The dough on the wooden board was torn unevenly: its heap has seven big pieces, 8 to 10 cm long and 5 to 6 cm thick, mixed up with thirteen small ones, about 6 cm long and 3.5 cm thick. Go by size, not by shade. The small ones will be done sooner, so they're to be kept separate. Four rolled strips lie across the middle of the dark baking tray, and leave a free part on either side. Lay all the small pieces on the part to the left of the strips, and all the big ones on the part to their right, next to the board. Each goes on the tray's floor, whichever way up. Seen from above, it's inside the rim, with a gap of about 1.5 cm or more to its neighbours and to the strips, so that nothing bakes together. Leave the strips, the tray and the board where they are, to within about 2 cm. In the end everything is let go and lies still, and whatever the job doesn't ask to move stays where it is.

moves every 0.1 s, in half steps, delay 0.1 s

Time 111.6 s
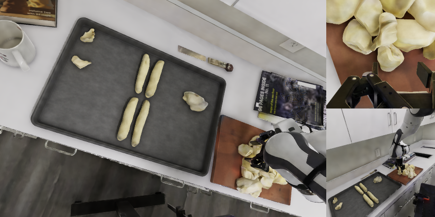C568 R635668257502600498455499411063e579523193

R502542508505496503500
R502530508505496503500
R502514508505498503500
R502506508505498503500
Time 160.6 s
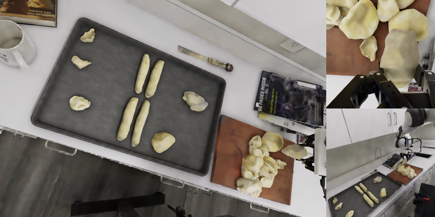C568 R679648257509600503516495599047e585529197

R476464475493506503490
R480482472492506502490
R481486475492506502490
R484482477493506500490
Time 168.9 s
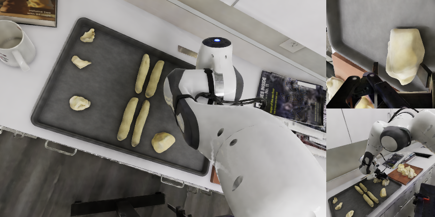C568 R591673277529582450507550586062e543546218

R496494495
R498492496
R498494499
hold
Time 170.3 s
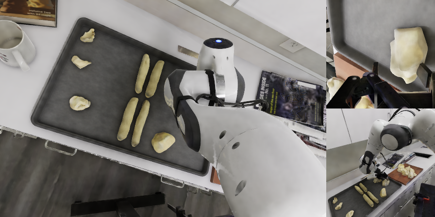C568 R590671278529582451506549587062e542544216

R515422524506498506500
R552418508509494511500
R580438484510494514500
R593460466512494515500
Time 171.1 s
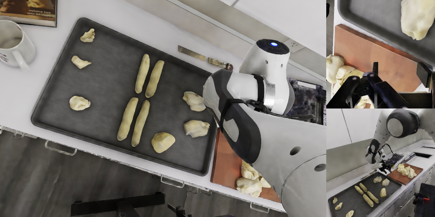C568 R610658275522590462496540591062e552533209

R577490457514490512500
R578490458516490513500
R579490457516490513500
R580490459516490513500
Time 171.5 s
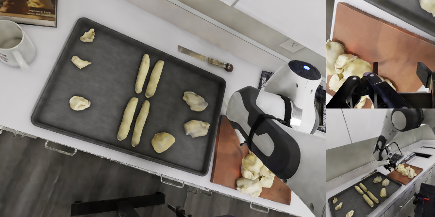C568 R623658268519593468489534593062e558529205

R579490461516492513500
R578490463516492513500
R579490464516490513500
R578490466517490514500
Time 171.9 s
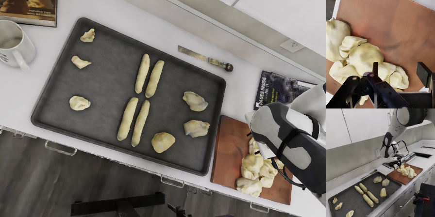C568 R637657262514596476483527595062e565526201

R579490468517490514500
R579492468517490514500
R578492470516490513500
R577492472517490511500
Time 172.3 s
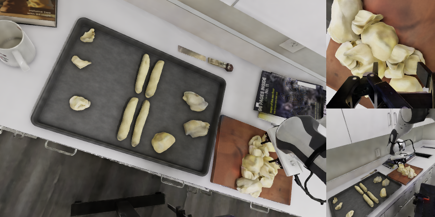C568 R650656255509598483478519596062e573525198

R577492474517490511500
R577492479517490511500
R572492483517490511500
R560492492514492507500
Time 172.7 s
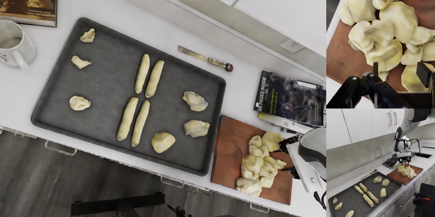C568 R662656248504599491473510596062e579524195

R553492499511494505500
R544494506509494504500
R537496510508494506500
R534498511507496504500
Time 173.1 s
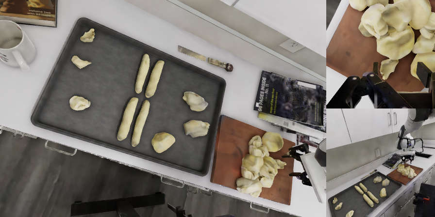C568 R668655245502600496470505595062e584524192

R532500509507496504500
R531500508505496503500
R528502509504496505500
R528502509
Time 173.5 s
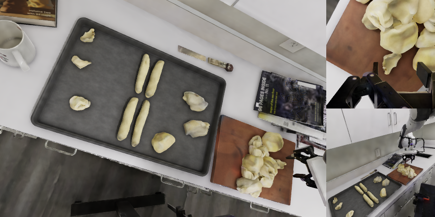C568 R672654244501600499468502595062e586525191

R528504509
R522506510
R516508513
R510508514
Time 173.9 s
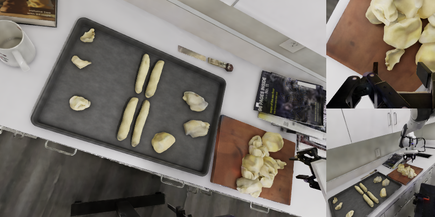C568 R674654243501600500468501595062e587525191

R509506516
R508504513
R509502508
R507502504
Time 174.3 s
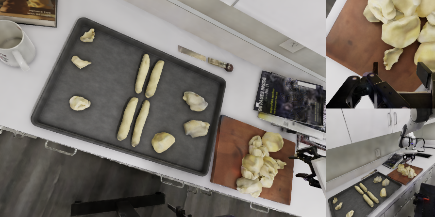C568 R675655244500600499467501595062e588526192

hold
hold
R496498499
R496498499
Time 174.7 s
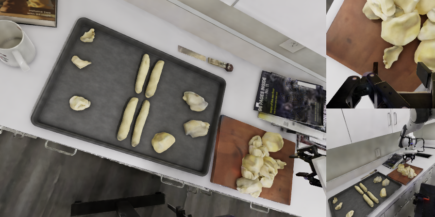C568 R675655245499600499467501595062e589527192

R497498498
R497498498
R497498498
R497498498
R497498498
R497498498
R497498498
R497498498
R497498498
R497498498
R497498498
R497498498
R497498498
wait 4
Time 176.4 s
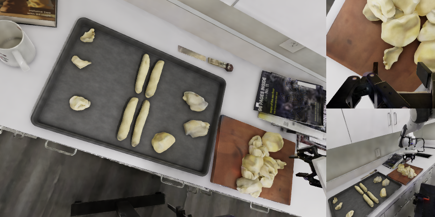C568 R675655244499600499468501595062e589527192

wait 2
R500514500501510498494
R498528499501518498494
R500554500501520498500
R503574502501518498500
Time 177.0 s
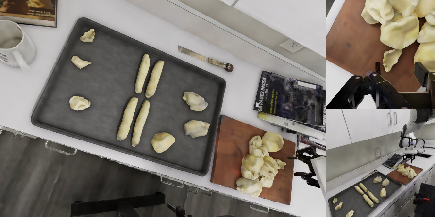C568 R673657244498600500472499596056e589528193

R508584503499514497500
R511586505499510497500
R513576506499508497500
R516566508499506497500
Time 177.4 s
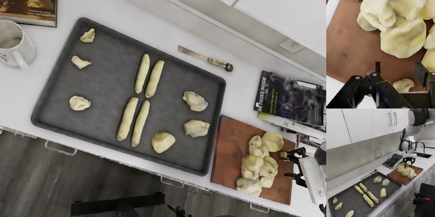C568 R672667243498600500475500597056e590531195

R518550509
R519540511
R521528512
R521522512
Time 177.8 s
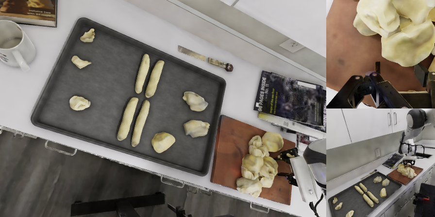C568 R672672243499600499476500597056e592533197

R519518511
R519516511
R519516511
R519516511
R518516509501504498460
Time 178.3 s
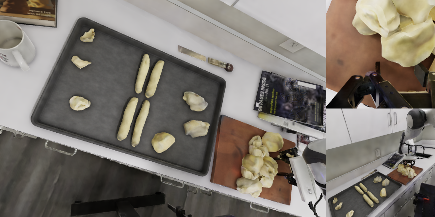C568 R673672243499600500476500597056e592534198

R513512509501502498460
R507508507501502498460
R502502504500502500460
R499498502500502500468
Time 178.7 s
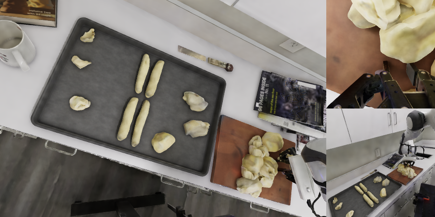C568 R675675244499600500477500597023e594536198

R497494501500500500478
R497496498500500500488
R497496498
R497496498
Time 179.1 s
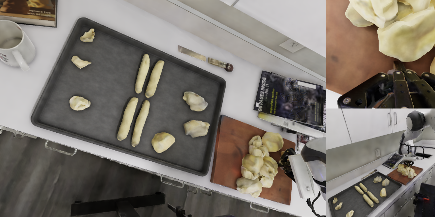C568 R675674245500600500478500597001e594536199

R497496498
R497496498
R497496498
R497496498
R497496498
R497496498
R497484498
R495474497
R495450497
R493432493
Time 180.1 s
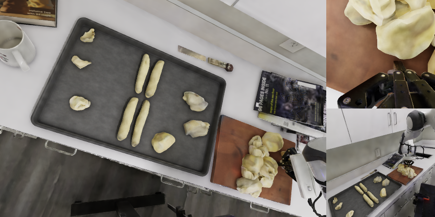C568 R676672246500600502478499597001e593535198

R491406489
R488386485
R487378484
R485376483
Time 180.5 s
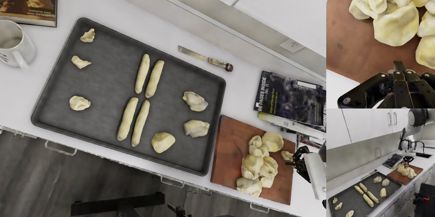C568 R676657247500600502478498598001e590529194

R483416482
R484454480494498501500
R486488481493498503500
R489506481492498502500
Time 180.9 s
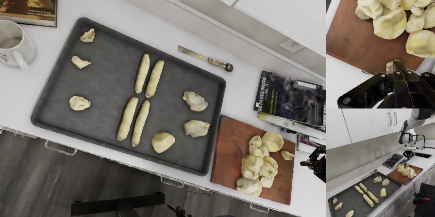C568 R675646247500600503478497597001e586523189

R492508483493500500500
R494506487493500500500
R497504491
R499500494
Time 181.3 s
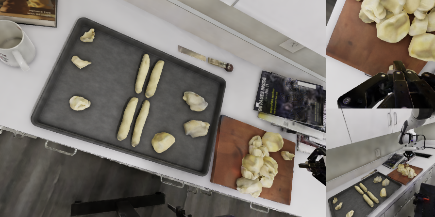C568 R674647245500600501478499597001e586523189

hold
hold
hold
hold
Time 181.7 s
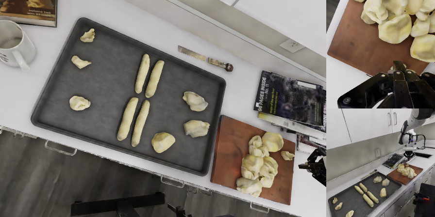C568 R674647244500600500478500597001e586523189

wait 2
R506504506501502498540
R508508510502502494540
R517516518502506489540
R527524525502510482540
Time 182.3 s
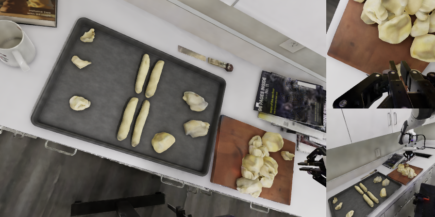C568 R674647245500600500479500598023e585523190

R534532528503512478535
R536538529504514476525
R536538526503512478516
R528528519502508482506
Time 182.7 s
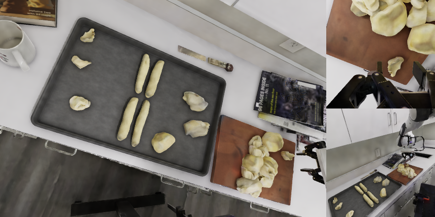C568 R678650249509600501486501599058e585525193

R526522515503508485500
R524516514503506485500
R526516512503506485500
R524516514502506487500
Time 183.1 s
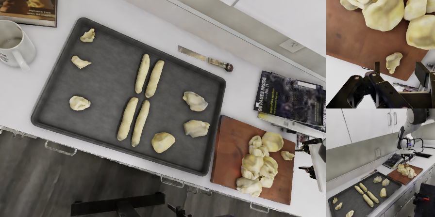C568 R680653251515599501489501599058e585528196

R524518514503506488500
R524518514503506488500
R523516513503504488500
R519512511502502489500
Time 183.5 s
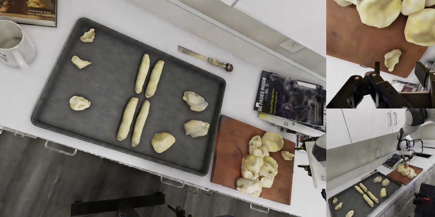C568 R681654252519598501492500600058e584529197

R516508508503502492500
R516506506502500494500
R514504504
R514504504
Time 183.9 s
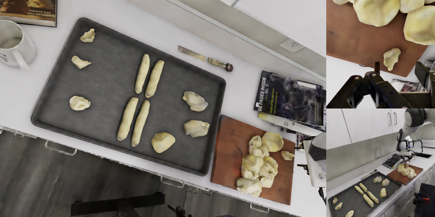C568 R682655253520598501493500600058e584530198

R512506503
R508506503
R505504503
hold
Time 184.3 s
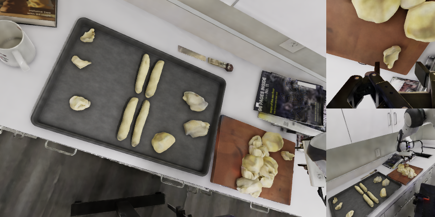C568 R683656253522598502493500600058e585530199

hold
hold
hold
hold
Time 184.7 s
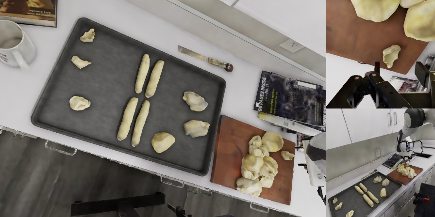C568 R684655253522597502492500600058e585531199

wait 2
R508514498498500511500
R520530499498500521500
R523552501498500521500
R527568503502498516500
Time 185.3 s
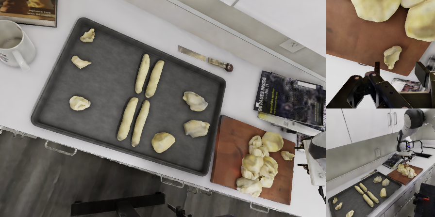C568 R685658253518598500494501600058e587533200

R518576505501498510500
R511574509502496508500
R506562513501496506500
R507548514502496504500
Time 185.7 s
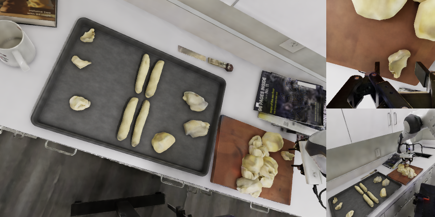C568 R687669252514599499495502600058e592540203

R508534513503496502500
R508524510506496502500
R506514509506496502500
R504506508506496502500
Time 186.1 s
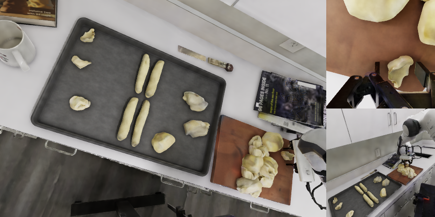C568 R688674252514599498495503600058e594543204

R504500508506496502500
R502500508506496502500
R502500508506496502500
R501500506503496502500
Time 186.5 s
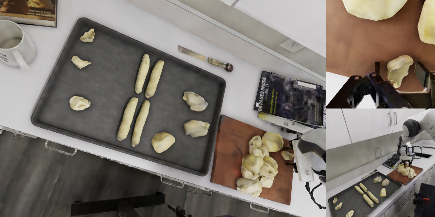C568 R688674253514599500494501600058e595544204

R501498503502498501460
R499498502502498501460
R497498501502498501460
R497498501500500500460
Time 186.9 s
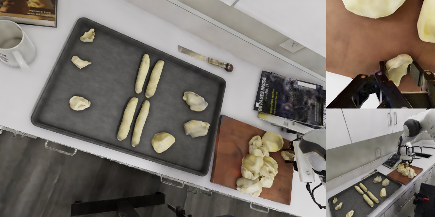C568 R689674253513599501493500600035e595544204

R497498501500500500465
R496498499500500500467
R497498498500500500467
R497498498500500500467
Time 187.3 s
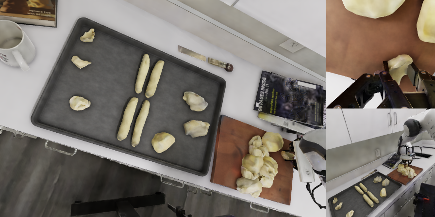C568 R689674254513599501493500600033e595544204

hold
hold
R495502497500500500470
R496502495500500500470
R498502496500500500470
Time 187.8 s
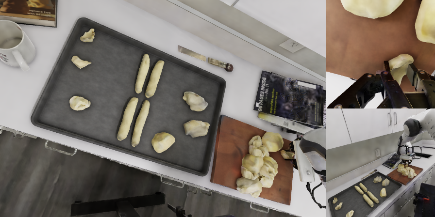C568 R689674254513599502493499600031e595543204

R498502496
R498500496
R498500496
R498500496
R496490495
R495480497
R492458497
R491438499
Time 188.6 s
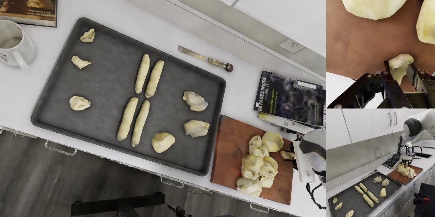C568 R688673253513599502493499600031e595542203

R487410498
R482390495
R477378492494500501490
R475376491493500503490
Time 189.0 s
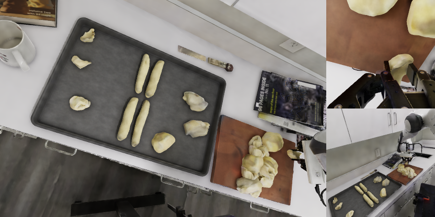C568 R688661254514599504492497600031e592536200

R478410490493502503490
R483446489494504501490
R489476488493506500490
R493492488493506500490
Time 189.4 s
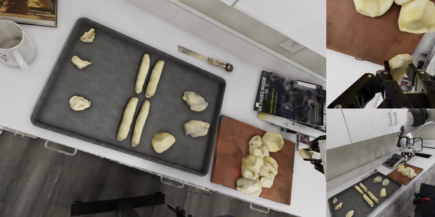C568 R685650254513599504490497599031e588530196

R498496492493506500490
R501492496494506498490
R501492498494504498490
R502492501
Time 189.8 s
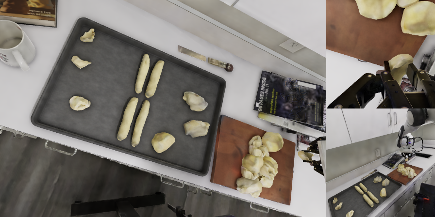C568 R685650253513599502492499600031e587529196

R502494501
R503496502
R506496502
R505498503
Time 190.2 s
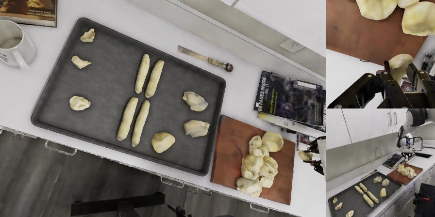C568 R685649253513599501493500600031e587529196

R503498502
hold
hold
hold
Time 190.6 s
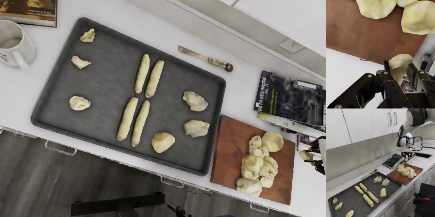C568 R685649253513599501493500600031e586529197

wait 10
R471504514
R445506526503498499490
R435506529
R418504529
R409500528
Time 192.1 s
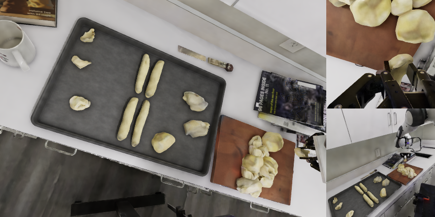C568 R678651257512599500491501600031e584529197

R402498528506500494490
R421494517506502494490
R419494513508502496490
R417494512507502497490
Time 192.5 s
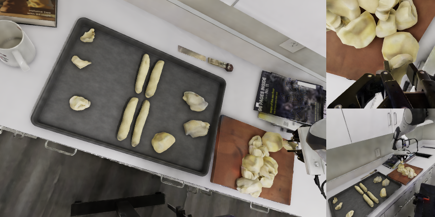C568 R667652263513599501490500600031e579527198

R410496517507500497490
R425494512505500496490
R421494514506502494490
R417496517506502494490
